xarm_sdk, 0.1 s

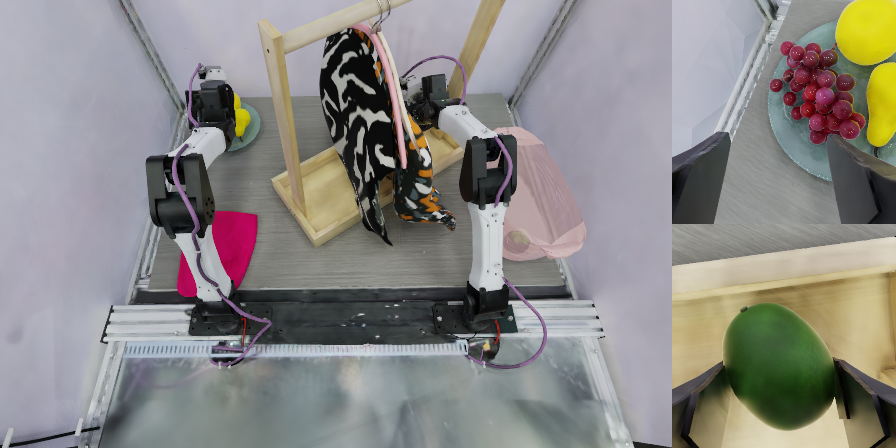R 590 -190 52, 63 29 -72, 45 -89 3, 68. L 547 405 158, 79 48 -37, 37 -87 -33, 68. Camera -193 33 902, 46 1 -89, 0 -100 -1
right.set_servo_cartesian([590.0, -190.3, 51.8, 177.3, -43.7, 28.4])
right.set_gripper_position(675)
left.set_servo_cartesian([547.0, 405.4, 157.8, -138.6, -60.2, -14.4])
left.set_gripper_position(668)

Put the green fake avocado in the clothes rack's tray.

right.set_servo_cartesian([590.1, -190.3, 51.8, 177.4, -43.6, 28.3])
right.set_gripper_position(326)
left.set_servo_cartesian([546.9, 405.5, 158.1, -138.6, -60.2, -14.4])
left.set_gripper_position(670)
